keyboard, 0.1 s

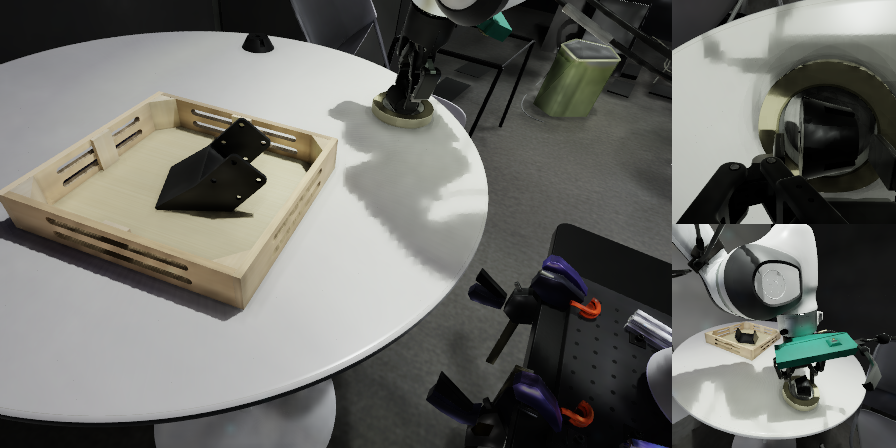R 156 324 702, -4 97 24, 17 25 -95, 63. Camera 366, 6 68 73, 100 -9 0

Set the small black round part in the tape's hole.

> r6 s2 x1
